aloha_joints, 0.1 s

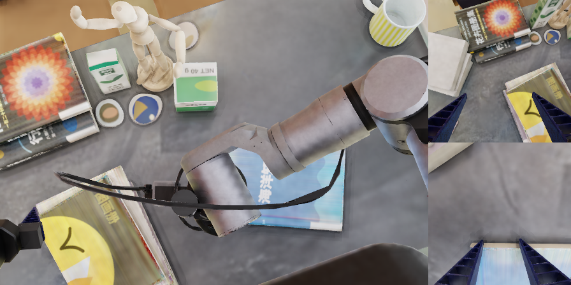R joints -80 -25 94 -98 -65 67 -60, 267 6 16, 5 8 -100, 93 -36 2, 57. L joints -2 39 25 -138 53 101 87, 336 328 204, 52 -13 -84, -26 -97 -1, 103. Camera 187 34 1017, 17 -6 -98, -33 -94 0
[-0.030, 0.683, 0.445, -2.403, 0.917, 1.769, 1.521, 1.00, -1.399, -0.432, 1.635, -1.715, -1.127, 1.172, -1.045, 0.55]

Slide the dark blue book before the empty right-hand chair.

[-0.030, 0.683, 0.445, -2.403, 0.917, 1.769, 1.521, 1.00, -1.388, -0.482, 1.676, -1.829, -1.096, 1.164, -1.065, 0.55]
